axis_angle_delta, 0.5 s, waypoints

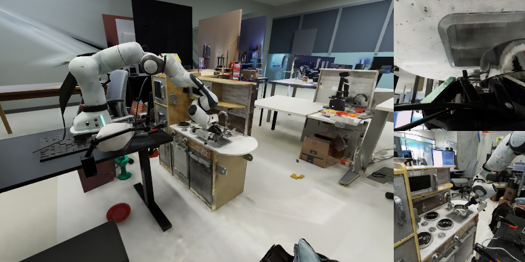R 724 -271 59, 72 2 -70, -4 100 0, 34. Camera -111 -1161 590, 53 76 -38, 82 -58 0

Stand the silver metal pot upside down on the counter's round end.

position: -2.7 -3.2 2.4; rotation: 0.39 -0.25 -0.89 11.3; gripper: 0.0
